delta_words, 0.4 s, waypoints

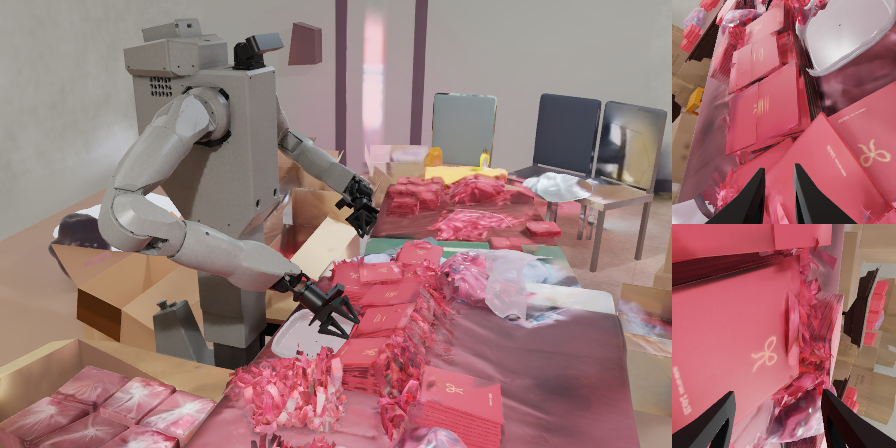R 36 788 1395, 79 50 -35, 45 -86 -22, 54. L 90 728 1903, 2 39 -92, -65 71 29, 18. Camera 925, 0 34 94, 100 0 0

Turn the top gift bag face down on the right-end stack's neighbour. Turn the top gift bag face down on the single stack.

R right 0 tipaway 0 open 1 L right 15 down 14 near 13 tipaway 5 cw 14 tipright 12 open 25
